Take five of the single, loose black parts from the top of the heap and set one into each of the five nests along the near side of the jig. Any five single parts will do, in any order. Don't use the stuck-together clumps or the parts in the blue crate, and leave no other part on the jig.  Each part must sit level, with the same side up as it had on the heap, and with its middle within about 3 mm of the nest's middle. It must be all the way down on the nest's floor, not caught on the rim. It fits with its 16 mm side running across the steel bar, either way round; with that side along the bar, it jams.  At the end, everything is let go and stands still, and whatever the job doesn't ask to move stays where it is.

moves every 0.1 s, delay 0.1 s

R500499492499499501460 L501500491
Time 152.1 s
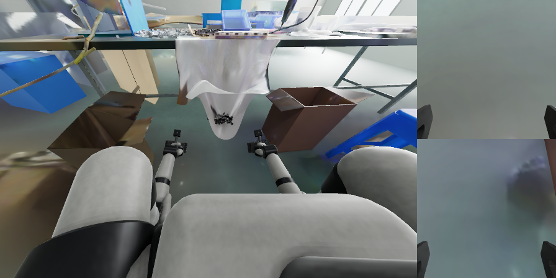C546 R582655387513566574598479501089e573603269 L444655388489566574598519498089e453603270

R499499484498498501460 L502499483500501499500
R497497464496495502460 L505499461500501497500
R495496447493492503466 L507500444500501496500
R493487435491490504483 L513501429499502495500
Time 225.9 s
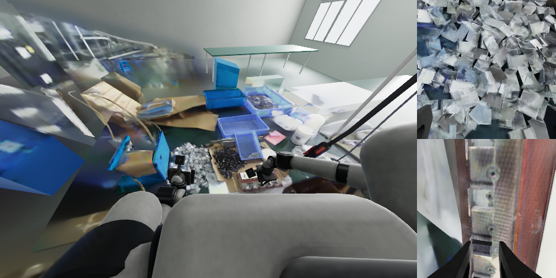C546 R577667319498597477487523596022e614561270 L468651331506565576600500492089e462607211

R490487512502511501500
R486488518503515501500
R477490523504520501500
R467491525504523503500
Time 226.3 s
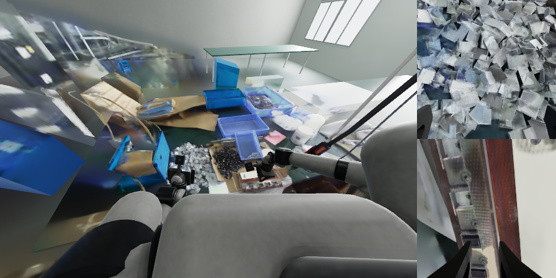C546 R575663324494598481506520598022e613562271 L468651331506565576600500492089e462607211

R464494527504527503500
R464496526504529502500
R462497526505532502500
R461498525504535502500
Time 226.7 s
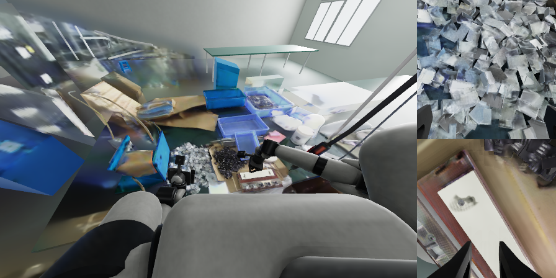C546 R563660337488599493543512589022e605573275 L468651331506565576600500492089e462607211

R462500525504539501500
R459501524503540501500
R459503521502541502500
R459503520502541502500
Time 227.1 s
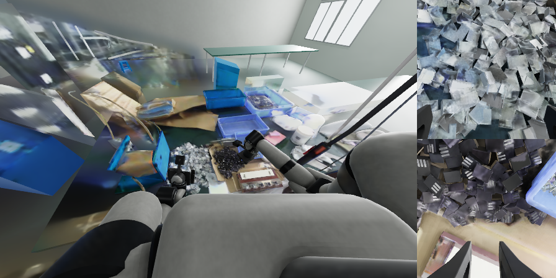C546 R552659349489599508584505554022e585592277 L468651331506565576600500492089e462607211

R468500523502543499500e407526500
R467500524502547498500e379518500
R457502514499541502500e378501503
R458503510499534503500e394482509
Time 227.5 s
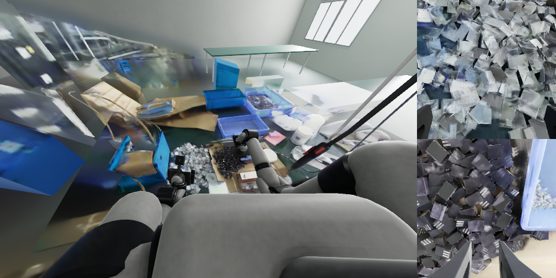C545 R544658363500598517600499508022e555599282 L466649335506565576600500492089e460605216

R471503509500526502500e425474511
R475503507500517503500
R488505504500509502500
R496507500499503501500
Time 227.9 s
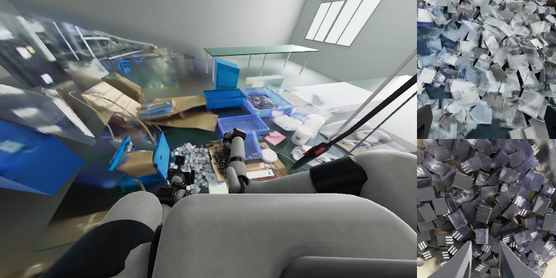C545 R535660366503599517597501475022e528593285 L466650335506565576600500492089e460605216

R499506500
R501503501e492492502
R501499503e490492502
R495498502
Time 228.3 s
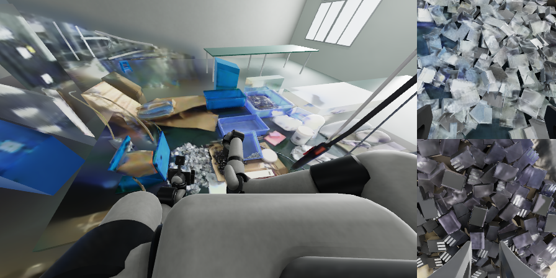C545 R536663366505599515597499474022e526591286 L467650335506565576600500492089e460605216

R496498501
hold
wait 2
R498503499
R498506500
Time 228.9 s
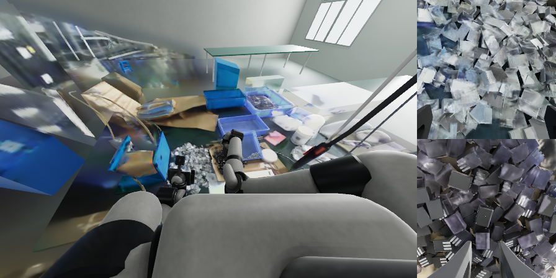C545 R535663366504599515597500474022e525590287 L467650335506565576600500492089e460605216

R497507500
R499506498
R500503501
R500505501e496495502
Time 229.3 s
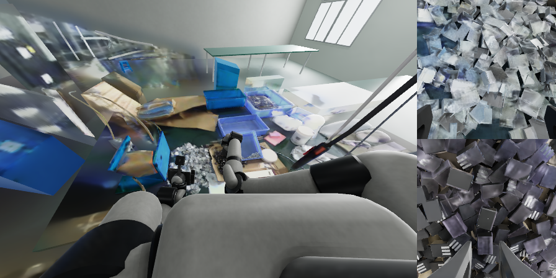C545 R534666365504599515597500474022e525590287 L467650335506565576600500492089e460605216

R500505501e496494502
R498500503
R497495505
R499496503
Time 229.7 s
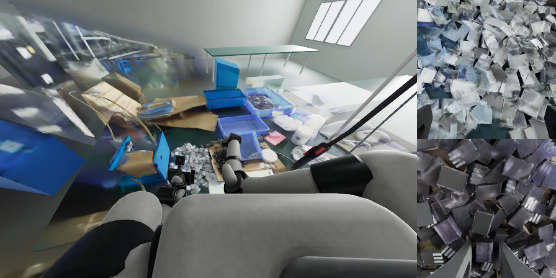C545 R535669365505599515597499474022e524589287 L467650335506565576600500492089e460605216

R499497502
R499497502
R499497502
R499497502
R499498501
R500498501
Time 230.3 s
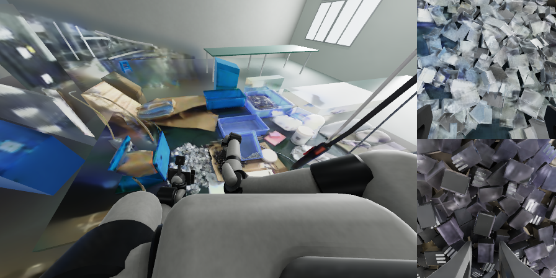C545 R534668366505599515597500474022e524589287 L467650335506565576600500492089e460605216

R500498500
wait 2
R499499500500500500487
R499499500500500500487
R500498500500500500494
hold
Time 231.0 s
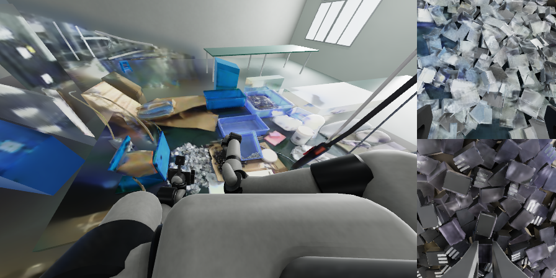C545 R534668366504599515597500474010e524589287 L467650335506565576600500492089e460605216

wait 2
R501491499501498500500
R501483498501497500500
R517481479504486501500
R533486458505475502500
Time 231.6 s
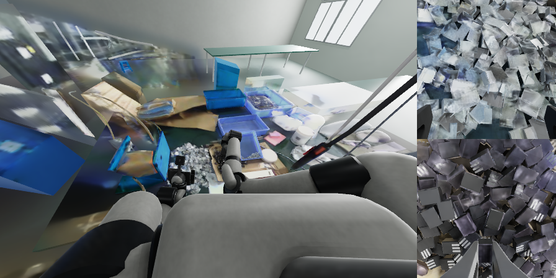C545 R533662367501598520598504480010e527592283 L466650335506565576600500492089e460605216

R552500432505472502500
R562507420503473502500e642529423
R565496418507477504500e632510413
R569492413508481504500e618493402
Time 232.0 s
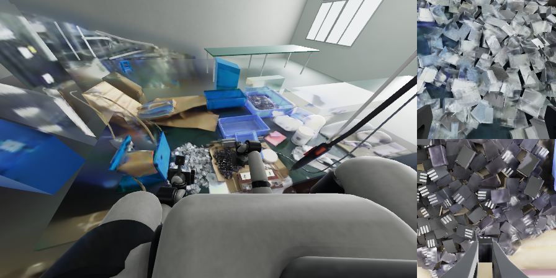C545 R544660350486595527599512507010e555607262 L467650335506565576600500492089e460605216

R560500417506489504500e584483406
R543507429503496503500e551479420
R519513458
R507516481500500501500
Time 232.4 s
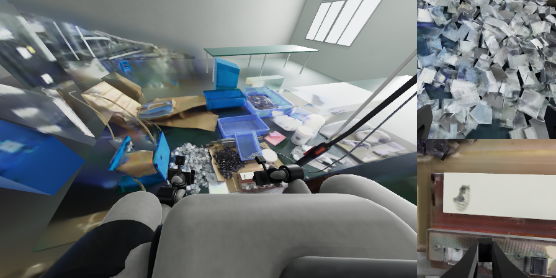C545 R565660325478592534597516518011e584604234 L467650335506565576600500491089e460605216

R504510495
R504507497
R504503498
R503501499
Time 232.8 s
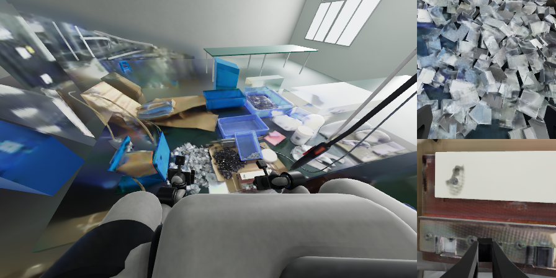C545 R565663323477591535597518518011e585603230 L467650335506565576600500492089e460605216

R503500498
R503500499
R502500499
R502500499
R502500499
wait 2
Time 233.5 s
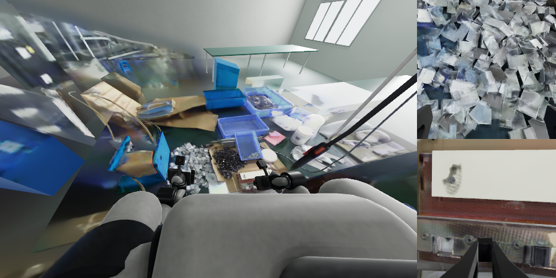C545 R566663323478591535597517518011e585603230 L467650335506565576600500492089e460605216

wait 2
R501502498
R501504497
R501504497
R500502498
R500502499
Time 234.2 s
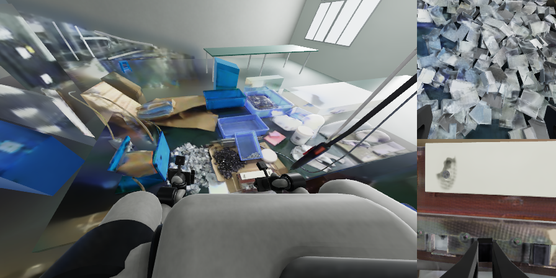C545 R567665322478591535597517518011e586602229 L467650335506565576600500492089e460605216

R501502497e508494499
R501501496e509493498
R501500495
R501499496
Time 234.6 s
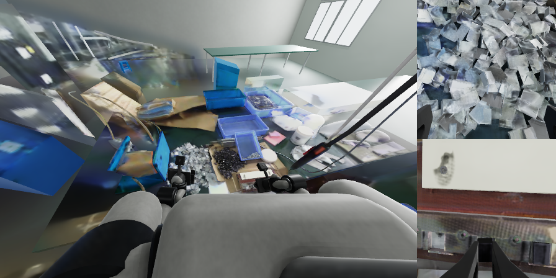C545 R567666321477591534597517519011e588601228 L467650335506565576600500492089e460605216

R501498498
R501499498
R501499498
R501498499
R501498499
hold
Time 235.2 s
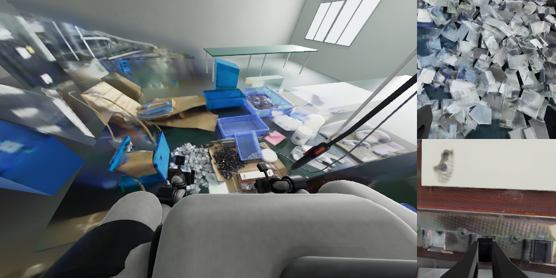C545 R567666321477591535597518519011e588601228 L467650335506565576600500492089e460605216

hold
hold
R500499499500500500508
R500499499500500500508
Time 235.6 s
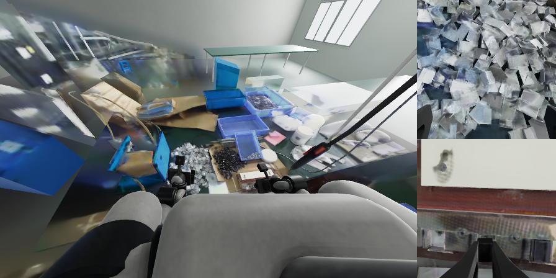C545 R567666320477591535597517518011e588601228 L467650335506565576600500492089e460605216

R500499500500500500506
R500498502
R500497502
R500497502
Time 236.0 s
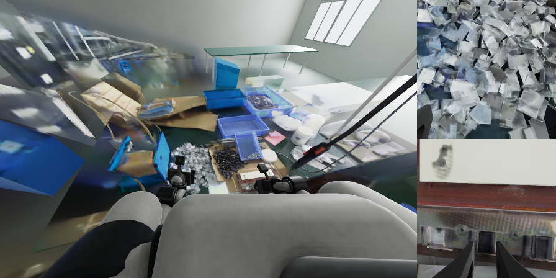C545 R567667320477591534597517518017e588601228 L467650335506565576600500492089e460605216

R499491504501499500500
R498485505500498499500
R487481524501491497512
R478480542501485496512
R470481560502485494507
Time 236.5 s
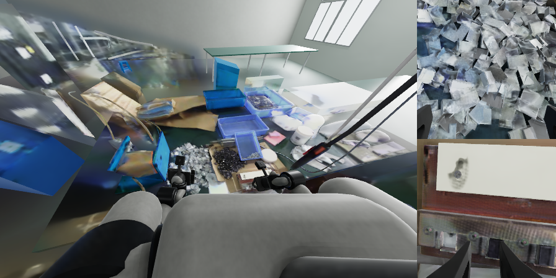C545 R563663324476592531595516526025e589601234 L467650335506565576600500492089e460605216

R473483568503489492500
R466486570504498494500
R466487570504506494500
R467492558503511496500
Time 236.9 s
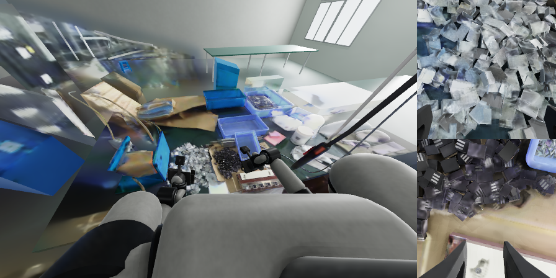C545 R553660348484594531594505535029e585601260 L467650335506565576600500492089e460605216

R465495546502511498500
R478502528501507499500
R487508515501504500500
R496507507e484502501
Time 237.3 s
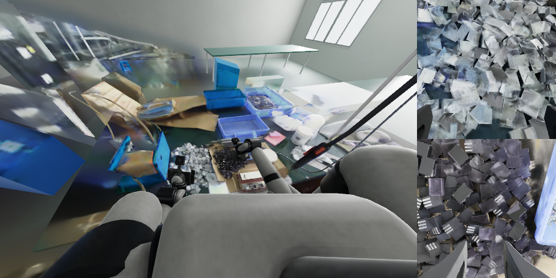C545 R544661362492594533597501523029e569602273 L466650335506565576600500492089e460605216

R496504502e486503498
R494501499
R495498500
R496497501
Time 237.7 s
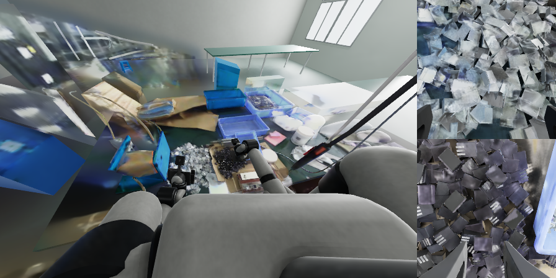C545 R544663363494594534598499521029e566603273 L467650335506565576600500492089e460605216

R496497501
R498498501
hold
hold
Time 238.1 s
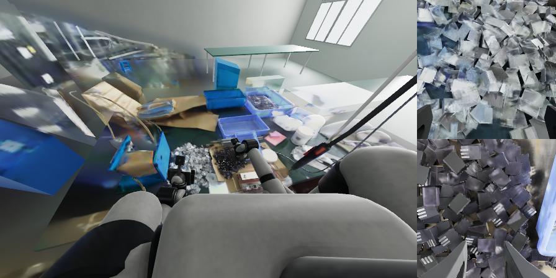C545 R543663364493594534598499522029e565603273 L467650335506565576600500492089e460605216

hold
R500503499
R500506499
R500508499
R500508498
R499507499
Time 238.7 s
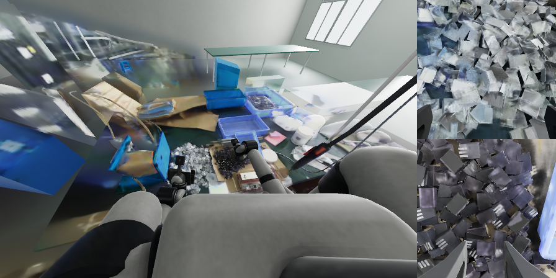C545 R544665364493594535598500521029e565603273 L467650335506565576600500492089e460605216

R499507500
R499507500e493501499
R498502500e493501499
R497500499
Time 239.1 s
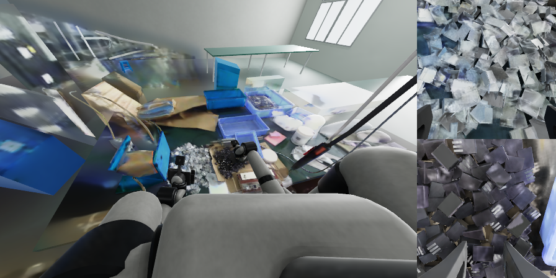C545 R544668364494594535598499522029e564604273 L467650335506565576600500492089e460605216

hold
hold
hold
R499499500499499501482
R499499500499499501482
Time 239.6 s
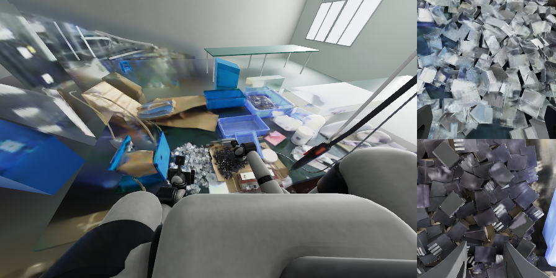C545 R544668363493594534598499522025e563604273 L467650335506565576600500492089e460605216

R500498501500500500491
R501498500
hold
hold
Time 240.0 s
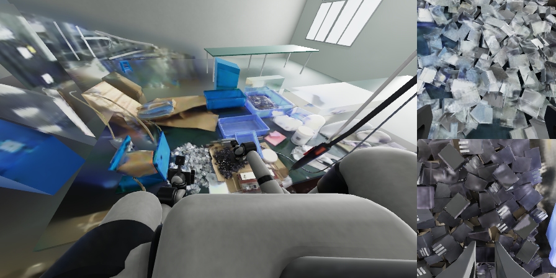C545 R543668364492594534598500522015e564604273 L467650335506565576600500492089e460605216

R500495500
R500492500
R501486494499492501500
R503481489497484502500
R510483475494472501500
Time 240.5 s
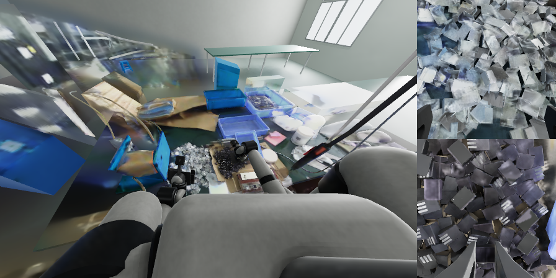C545 R543665361488594532596502529015e569602273 L467650335506565576600500492089e460605216

R515485466493464500500
R521490457491458498500
R526492457491457496500
R526490459492457495500
